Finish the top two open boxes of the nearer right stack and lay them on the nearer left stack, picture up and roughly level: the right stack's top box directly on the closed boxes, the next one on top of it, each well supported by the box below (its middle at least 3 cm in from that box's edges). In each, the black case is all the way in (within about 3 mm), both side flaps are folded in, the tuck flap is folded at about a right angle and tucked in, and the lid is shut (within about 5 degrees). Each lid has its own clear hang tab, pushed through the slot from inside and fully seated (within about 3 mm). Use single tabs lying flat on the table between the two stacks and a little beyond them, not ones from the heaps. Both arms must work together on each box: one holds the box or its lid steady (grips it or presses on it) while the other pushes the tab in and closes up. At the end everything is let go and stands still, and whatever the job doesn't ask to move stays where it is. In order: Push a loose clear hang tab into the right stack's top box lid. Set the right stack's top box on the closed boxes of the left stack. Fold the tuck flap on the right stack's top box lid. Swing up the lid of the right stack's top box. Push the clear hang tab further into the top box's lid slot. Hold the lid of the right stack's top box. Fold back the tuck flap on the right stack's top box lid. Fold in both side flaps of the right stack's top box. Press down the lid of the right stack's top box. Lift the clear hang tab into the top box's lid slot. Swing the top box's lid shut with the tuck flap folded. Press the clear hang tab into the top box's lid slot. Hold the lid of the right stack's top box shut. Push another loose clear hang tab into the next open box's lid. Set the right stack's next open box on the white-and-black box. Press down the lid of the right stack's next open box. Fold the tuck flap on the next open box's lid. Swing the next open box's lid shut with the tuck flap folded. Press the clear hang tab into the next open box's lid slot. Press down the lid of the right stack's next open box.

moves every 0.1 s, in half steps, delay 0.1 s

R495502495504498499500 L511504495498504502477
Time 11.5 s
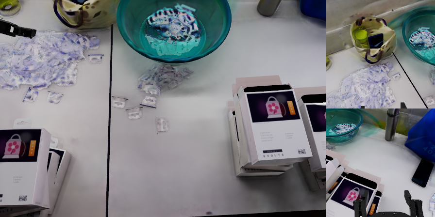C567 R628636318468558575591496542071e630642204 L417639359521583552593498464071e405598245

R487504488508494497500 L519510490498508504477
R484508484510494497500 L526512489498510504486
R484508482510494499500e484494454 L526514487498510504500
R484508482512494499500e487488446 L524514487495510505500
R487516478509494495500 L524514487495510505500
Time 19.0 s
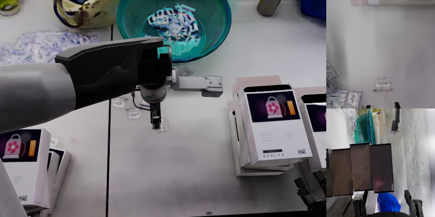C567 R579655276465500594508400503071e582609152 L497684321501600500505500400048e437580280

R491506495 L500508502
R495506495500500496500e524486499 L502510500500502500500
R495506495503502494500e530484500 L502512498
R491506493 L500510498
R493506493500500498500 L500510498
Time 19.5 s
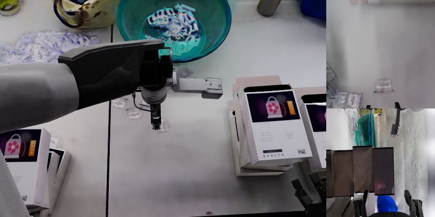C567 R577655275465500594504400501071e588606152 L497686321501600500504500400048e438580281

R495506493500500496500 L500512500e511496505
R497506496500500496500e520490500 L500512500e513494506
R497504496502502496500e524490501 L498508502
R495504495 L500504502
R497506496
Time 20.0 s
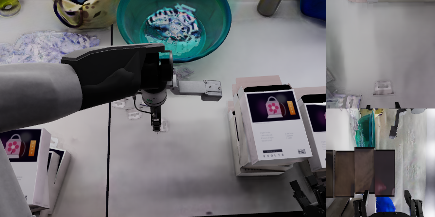C567 R576656275465499594500400499071e591605152 L498688321501600500504500400048e440580282

R500504498
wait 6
L504506499
L506510499
L508510497
L508510499500498502500
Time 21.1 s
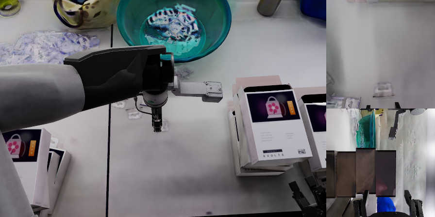C567 R576656274465499594500400500071e591605152 L498690321501600500504500400048e440581282

L510510499
L510510497
L508510499
L508510499500498500500
L510510499
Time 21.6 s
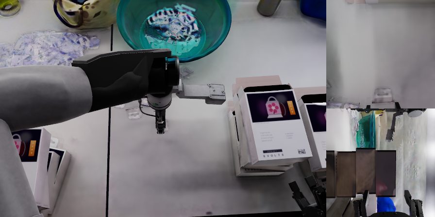C567 R576656274465500594500400500071e591605152 L500693321500600500505500400048e442583283

L510510497e513498506
L506506499e512494503
L500506502
L500510504
L500514500
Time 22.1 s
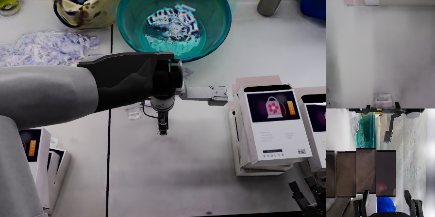C567 R576656274465500594500400500071e591605152 L502695320500600500506500400048e444584284

L498510498
L500510500
L500512502
L500510500
L498506500
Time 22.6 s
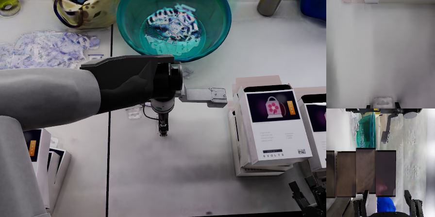C567 R576656274465500594500400500071e591605152 L502698320500600500506500400048e445586285

L500506500
L500506502
L500506500
L498506500
L500506500
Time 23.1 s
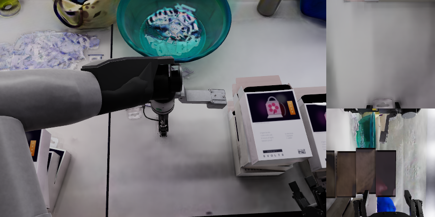C567 R576656274465500594500400500071e591605152 L502699320500600500506500400048e445587285

L500506502
L500506502
L498508500
L500500500
hold
L500498500
L498496500
L498498500
L498498500
L498500500500500500494
L498502500500500500494
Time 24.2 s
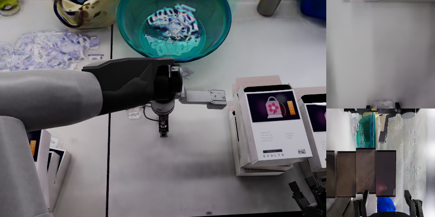C567 R576656274465500594500400500071e591605152 L502700320500600500506500400048e445587285

L500502500500500500488
L500502500500500500488
L500500500500500500488
L500500500500500500488
L500500500500500500494
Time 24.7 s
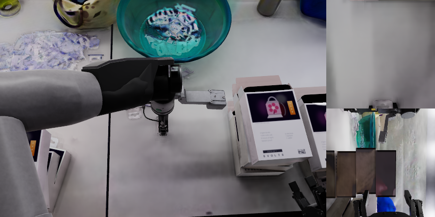C567 R576656274465500594500400500071e591605152 L502700320500600500506500400039e445587285

L500488500500500500494
L500476500500500500494
L502456500500500500504
L502442502
L507436507502504496500
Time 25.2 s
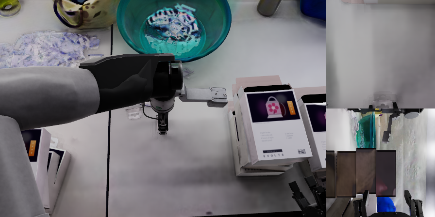C567 R576656274465500594500400500071e591605152 L502695320499600500506500400039e444584284

L513436512505508495500
L522438517507514491500
L530440522510520487500
L533444524512524483500
L537446525512528483500
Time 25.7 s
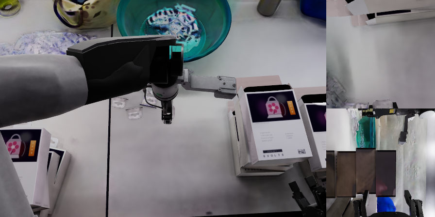C567 R576656274465500594500400500071e591605152 L507680324508600505494505400039e442575281

L537448523514530484500
L537448523516528484500
L536448521516528486500
L536448519516530486500
L536450517518530488500
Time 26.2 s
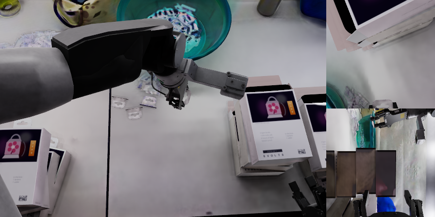C567 R576656274465500594500400500071e591605152 L517668329524596514469521407039e439570278

L534452514518528488500
L537454513517530490500
L534456514517530490500
L534460514515530492500
L532464516515530492500
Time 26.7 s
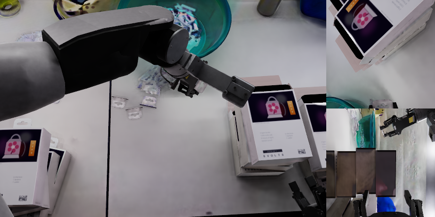C567 R576656274465500594500400500071e591605152 L526657333538591519448538423039e438567277

L533466514515532494500
L534468514513532494500
L534472514513534496500
L533476514512534498500
L535478512510534497500
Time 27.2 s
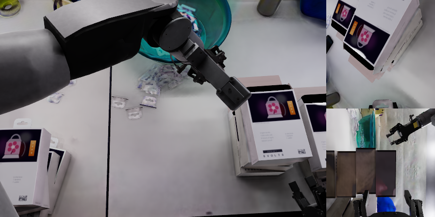C567 R576656274465500594500400500071e591605152 L534649336548586517431549447039e441567278

L534480514510534497500e524514517
L534482514510532499500
L539482513510532497500
L543484511510530497500
L545486512510528499500
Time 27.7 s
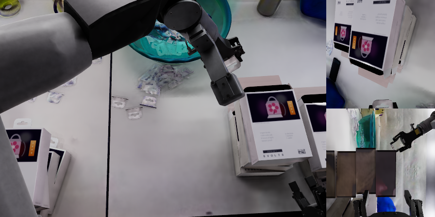C567 R576656274465500594500400500071e591605152 L543644339554584509420554476039e448569282

L555490509508526499500
L561492510506520497500
L542498505504512499500
L534502502
L534504500
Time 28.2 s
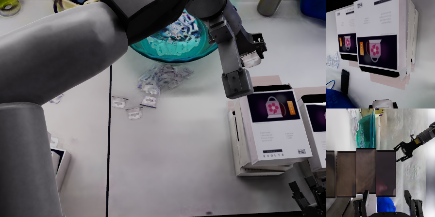C567 R576656274465500594500400500071e591605152 L554643341556583505417556493039e459572286

L536504498
L528504499e517520508
L522502501e511520507
L520502498
L516502498
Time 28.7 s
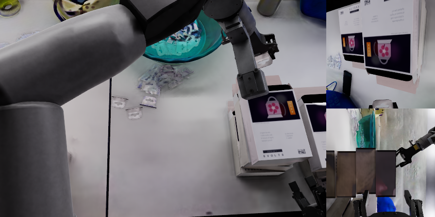C567 R576656274465500594500400500071e591605152 L561644341556583505417556493039e464575287

L514502500
L514502500
L516502500
L510500499
L504498499e500512502
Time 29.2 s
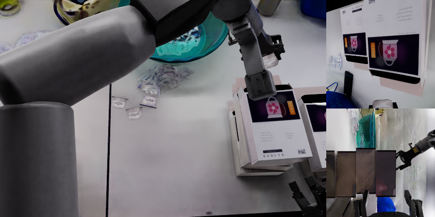C567 R576656274465500594500400500071e591605152 L564645341556583505417556493039e466576288

Le496512501
hold
hold
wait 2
L500512498
L501524494
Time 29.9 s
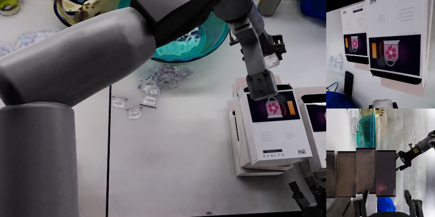C567 R576656274465500594500400500071e591605152 L565645341556583505417556493039e466577288

L501524492
L501524492
Re516494502 L501524492
Re516494502 L501530488
R496500498 L501528488e490524503
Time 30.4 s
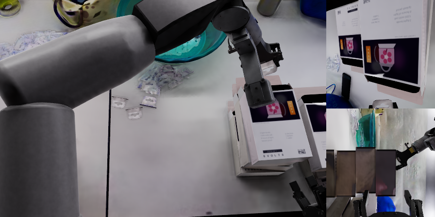C567 R576656274465499594500400500071e592604152 L565650339556583505417556493039e465579289

L502518480e486520502
L506508470
L503502478
L502500480
L503496476
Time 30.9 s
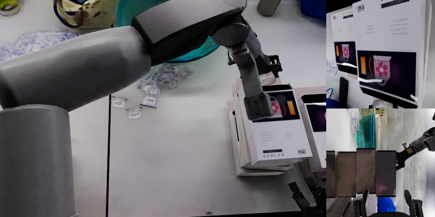C567 R576657274465500594500400500071e593604152 L565654334555583504417556493039e463582289

L503496478
R497498506 L502496480
R493498507500498500500 L504498480
R493496509 L505498478
R493496511 L504498480e488508499
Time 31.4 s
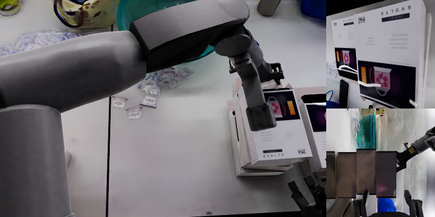C567 R575657275465500594500400500071e593604152 L566654329555583505417555493039e460581288

R495496511 L502496482e488508499
R495496511e512506503 L502498480
R495496509e512506503 L502500482
R495498509 L504498484
R497498510 L504498486
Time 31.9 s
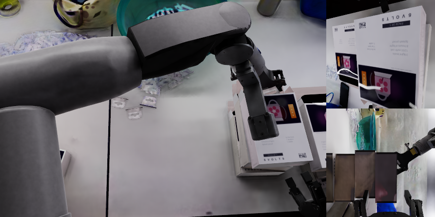C567 R574656277464500593500400500071e595606153 L566654325555583505417556493039e458581288

R497498508 L503498488
R497498508 L501498488
R497498508 L501498488
R497496508 L503498488
R499498506 L503496492
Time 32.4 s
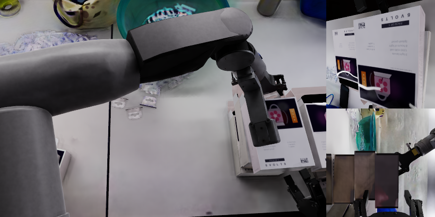C567 R573656278464500593500400500071e595607153 L566654322555583505417555493039e457581288

R499498506 L503496492
R499498506 L503498492
R497498506 L503498490
R497498506 L503498488
R497498508 L503498488
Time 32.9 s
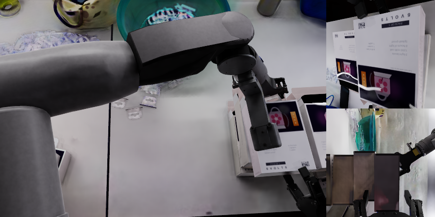C567 R573656279464500593501400500071e595608153 L566654320555583505417555493039e457581288

R497498508 L503496488
R497498508 L503496490
R499498506 L503496492
R500498504 L502498496
hold
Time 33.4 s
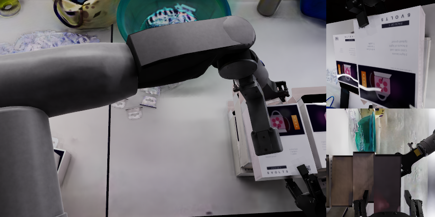C567 R573656280464500593501400500071e595609153 L567654318555583505417555493039e456580287

hold
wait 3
R500500500500500498460
R500500500500500498460
R500500500500500500460
R500500500500500500460
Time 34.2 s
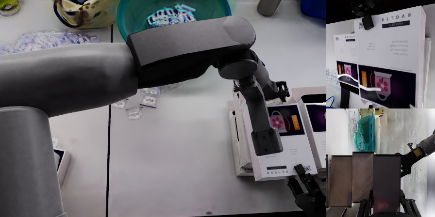C567 R573656280464500593500400500048e595609154 L567654318555583505417556493039e456580287

R500500500500500500460
R500500500500500500460
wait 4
R500494500502498502490 L498488500502504498500
R500490500506496503490 L494476501504508497500
R500488500506494503490 L494470501507510495500
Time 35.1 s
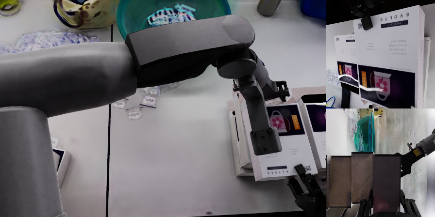C567 R573655280464498593501400498048e596609154 L567652318556583504418556495039e455580287

R500490500506494503490 L492470503507510495500
R500490500506494501490 L492470503507512495500
R500492500504494500490 L489470505507512495500
R502492500504492502490 L489468505507512495500
R502492500504492502490 L491468505507512495500
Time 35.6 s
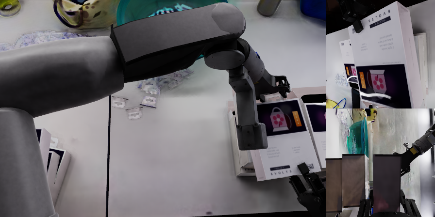C567 R572651280458492591504400493048e598611155 L564646318560580502420560507039e452578286

R502498500e496512501 L493476505504508497500
R500500502502494500490e494514501 L491478505506508497500
R501498504502492500490 L487474506507512495500
R501494504502490500490 L483470506507514493500
R501496504502490500490 L483470506507512493500
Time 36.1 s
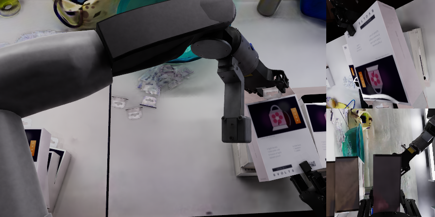C567 R572649281452489587506401491048e600613156 L562640319563578500424562518039e449577285

R500488504504490502490e503518506 L481482508508508497500
R499486506504490502490e501520506 L481482508508510497500
R501486508504490500490 L479482505509514495500
R499486506504488500490 L477480509509512495500
R497486506504488502490 L475482509507512495500
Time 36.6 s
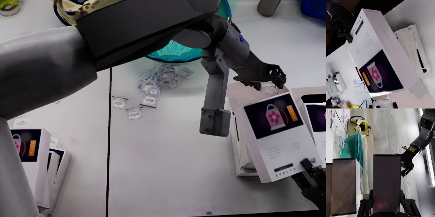C567 R571647282444487582508401490048e603617158 L558634319567574497430564532039e444577283

R497490506504492502490 L481488508504508497500
R497490506504490500490e507518511 L479488505507508495500
R498488504504488502490e511518511 L478486501509512495500
R499486506504488502490 L474484501509512495500
R498486504504488502490 L476484501509512493500
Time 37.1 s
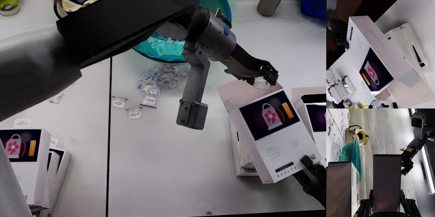C567 R570644283437485576511401489048e608620161 L553629319570571494438565543039e440578281

R500488504504490500490 L480490502505508495500
R498488502504490500490 L480492498504508497500
R496488501502490502490 L478490497509510495500
R496488501504488502490 L474486495509510493500
R496488501504488502490 L475488493507512493500e479502487
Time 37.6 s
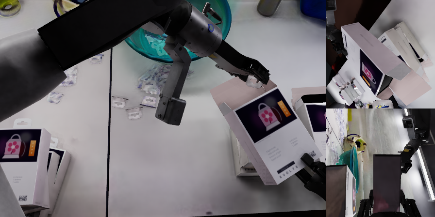C567 R569642283430483569513402488048e613622165 L547625318573568491446565554039e435581279

R498490502504490502490 L480490496507510495500e485492490
R496490500502490502490 L478494497508508497500
R496490498502490500490 L475492493508508497500
R494488497504488500490 L475490489507510495500
R494488499504488502490 L475490489509510493500
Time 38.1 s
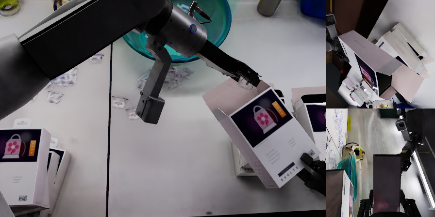C567 R568640283423481561515402488048e619623169 L542622316575565488455563563039e430582277

R496490500504490502490e535492523 L479492489507508493500e480488483
R496490498504490502490e537486523 L479494487507508493500e480478481
R493494495502488502490 L475496489510510497500
R493492495502488502490 L473494487509510495500
R493490495502488502490 L478492485509510493500
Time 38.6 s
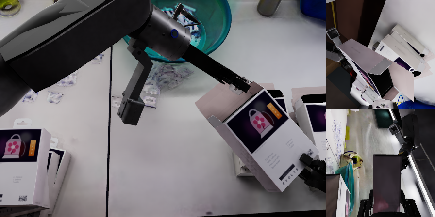C567 R566638282418479553517402487048e626622174 L537619312578561485466561571039e425582273

R493490495502490502490e531486524 L478494485509508493500e481480477
R495490495504490502490e535482527 L480494483509508493500e481472475
R493494493502488502490 L474498485510508497500
R493496493502488500490 L476496483509508495500
R493492495502488500490 L478494481509508493500
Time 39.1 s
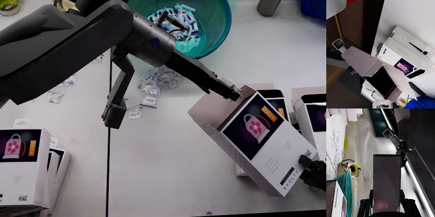C567 R564637280413477545519403487048e632620180 L531617307580557483476557578039e421580268

R493490495502490502490 L480494481509510493500e483488478
R496492498502494502490e524484521 L487498488506506497500e492482485
R495492495502492502490e527480526 L485500490506504497500
R493494491502490502490 L484498484509506495500
R493494491502490502490 L480498481509508493500
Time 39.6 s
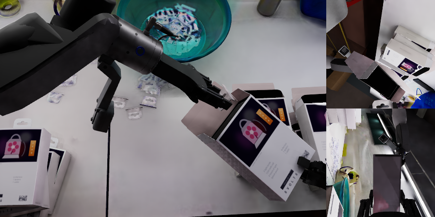C567 R562635279410476537521403487048e637618185 L528615302582554480485553583039e417579263

R493492493502488502490 L482496480509510493500
R493492495502488502490e524488531 L482496480509508493500
R494494497502494502490e521484525 L488500486507504495500
R495494495502492500490 L488500486507504495500
R493494491502490502490 L486498480509508493500
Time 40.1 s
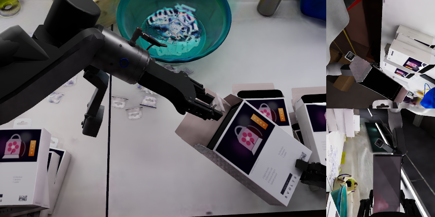C567 R561634278408475529523403488048e641617190 L524614297584550478494548588039e413580258

R493492493502488502490 L485496478509508493500
R493492495502490502490 L485498478509508493500
R495492495504490502490 L484498480509508493500
R497494496502492502490e513490522 L490500487507504495500
R496494498502494500490e513488522 L491500489506502497500
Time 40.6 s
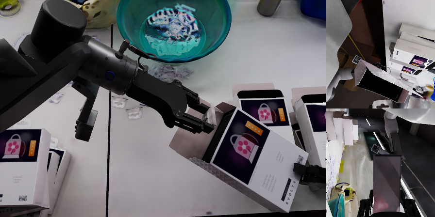C567 R559632276406473520525404488048e643616195 L520613292585547475504541591039e409582254

R495494495502494500490 L492500485507504495500
R495494495500492502490 L492498485507506495500
R497494496502492502490 L492500487507504495500
R498494498502494502490 L493500489504504497500
R496494498 L493500489504504497500
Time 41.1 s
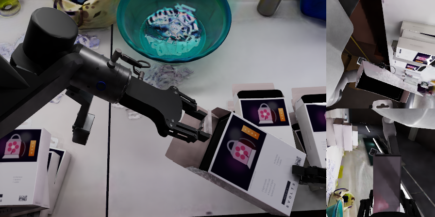C567 R557632275405473514526404489048e646614200 L519612288586544474509536593039e407583250

R496494498500496502490 L493500491504502497500
R496494498502494502490e508494517 L493502491504502497500
R498492498 L495502493
R498496500502496500490 L497502494504502499500
R500496498 L497502496
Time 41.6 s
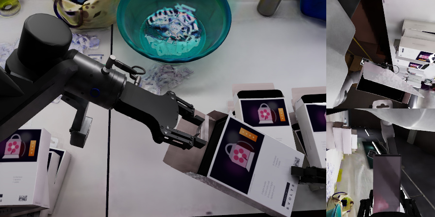C567 R556631274404472511526404489048e647614202 L517611285586543473513533594039e406584248

L498504498509508491500
L500508500516514484500
L500512502516512486500
L502512500516510488500
L502512500516512484500
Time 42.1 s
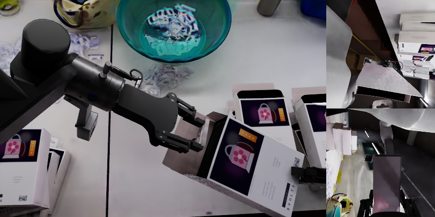C567 R556630274404472509527404488048e647614203 L517612284588537470524520595039e406585248

L502510502514512486500
L502512502514512488500
L502512500518514484500
L502510500516510486500
L500508502507504495500e503494504
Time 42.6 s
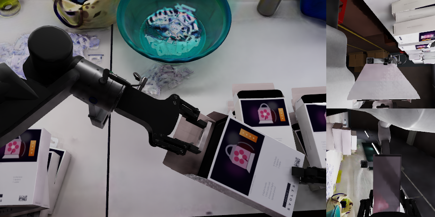C567 R556630274404472509527404489048e647614203 L518614284588530464537502593039e407588250

L500504502e502490502
L500502504
hold
hold
hold
hold
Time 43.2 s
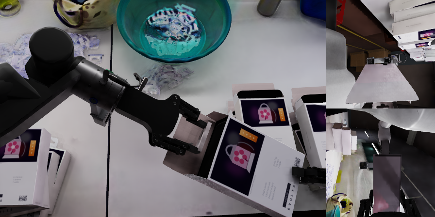C567 R556630274404472510527404489048e647614203 L518614284588530464538500593039e407587251

hold
L498510500
L498518498
L496522500
L496520500
L496518501
